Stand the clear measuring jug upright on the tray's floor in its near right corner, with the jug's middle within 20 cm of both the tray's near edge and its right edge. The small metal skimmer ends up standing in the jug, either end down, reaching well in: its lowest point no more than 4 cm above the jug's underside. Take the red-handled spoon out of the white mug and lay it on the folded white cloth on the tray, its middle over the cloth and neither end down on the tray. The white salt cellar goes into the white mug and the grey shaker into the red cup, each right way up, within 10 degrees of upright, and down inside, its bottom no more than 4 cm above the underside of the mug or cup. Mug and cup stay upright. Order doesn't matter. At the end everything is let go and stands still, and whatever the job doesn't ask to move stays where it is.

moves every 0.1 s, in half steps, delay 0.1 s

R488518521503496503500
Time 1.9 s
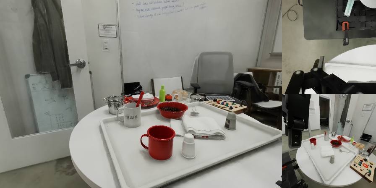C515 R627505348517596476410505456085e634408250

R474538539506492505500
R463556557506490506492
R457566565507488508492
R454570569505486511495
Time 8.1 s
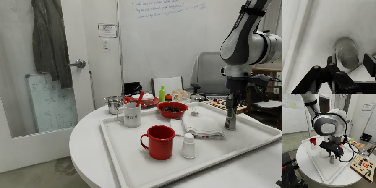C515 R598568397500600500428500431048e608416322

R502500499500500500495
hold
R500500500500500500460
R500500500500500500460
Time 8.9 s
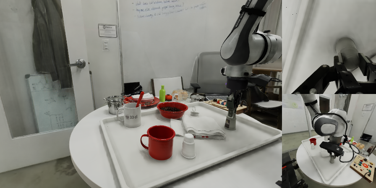C515 R598568397500600500428500431028e608416322

R500502500500500500472
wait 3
R500468500
R500434500
R487394491
R474360477
R453374458
R436402442
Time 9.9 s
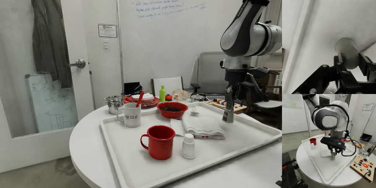C515 R595558399499600502428500430028e610412317

R426436429495502497490
R448466434494502495490
R449478436494502495490
R447482437496504493490
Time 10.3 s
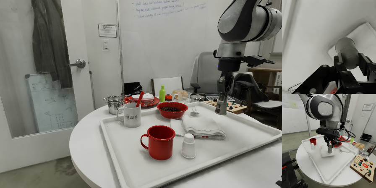C515 R584549395497600502429500430028e611408308

R436478434496504495490
R449478443496504495490
R447476443496502495490
R447476443496502495490
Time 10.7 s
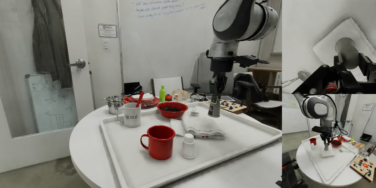C515 R573548389498600501428499430028e609408306

R439474437496502495490
R454476445496504495490
R451476444496504495490
R449476443496504493490
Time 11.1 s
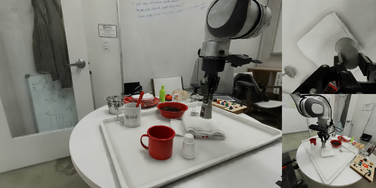C515 R562547383497600501428499430028e607407304

R439476439498502492490
R455476449498502492490
R451474450498502492490
R448474453498504492490
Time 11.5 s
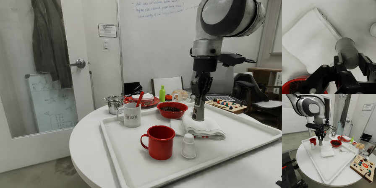C515 R552547377497600501428499430028e605407302

R438474450498504492490
R454476460498502492490
R452478458498502492490
R448480460498502492490
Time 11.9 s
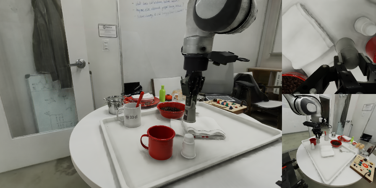C515 R541545371497600501428498430028e603407301

R438480454498504492490
R451484463498504492490
R446488462498504492490
R450490465499502490490
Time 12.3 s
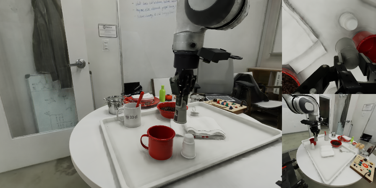C515 R531543365496600501428497430028e602407299

R450492465499502490490
R453492469499502490490
R468494477499504490490
R478494484499504490490
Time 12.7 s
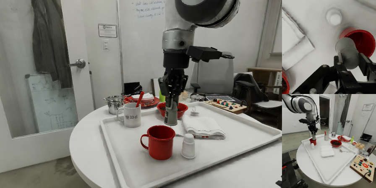C515 R522542360496600500429497430028e599408299

R485494486499504490490
R488492487499502490490
R490492486499502490490
R490492488499502490490
